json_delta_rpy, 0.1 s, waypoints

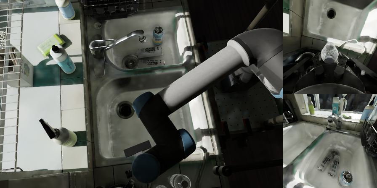R 587 418 387, 0 0 -100, -97 -24 0, 60. Camera 596 414 1309, -4 -30 -95, -99 13 0

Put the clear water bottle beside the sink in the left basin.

{"arm": {"position": {"x": 19.5, "y": -87.7, "z": 7.3}, "rotation": {"roll": 1.2, "pitch": -0.5, "yaw": 19.8}}}
